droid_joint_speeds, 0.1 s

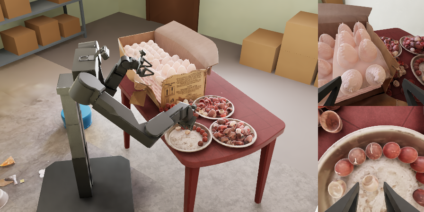R joints -56 24 70 -74 -56 1 70, 535 -88 44, 22 18 -96, 73 -68 5, 39. L joints 6 -8 6 142 9 2 -80, 360 240 264, 93 1 -37, 0 -100 -1, 99. Camera 172 -1542 1217, 11 82 -56, 99 -13 0

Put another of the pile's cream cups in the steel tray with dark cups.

[0.01, -0.17, 0.03, -0.24, 0.04, -0.42, 0.24, 0.51, 0.00, 0.00, 0.00, 0.00, 0.00, 0.00, 0.00, 0.01]
